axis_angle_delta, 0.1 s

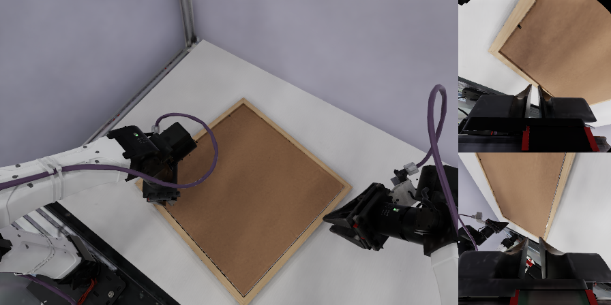R 379 -101 163, 11 57 -82, -15 -80 -58, 26. L 236 243 65, 12 9 -99, 60 -80 0, 16. Camera 137 -6 756, 37 26 -89, 57 -82 0

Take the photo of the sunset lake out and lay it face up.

left position: 2.7 0.7 0.8; rotation: -0.01 -0.12 -0.99 14.1; gripper: 1.0
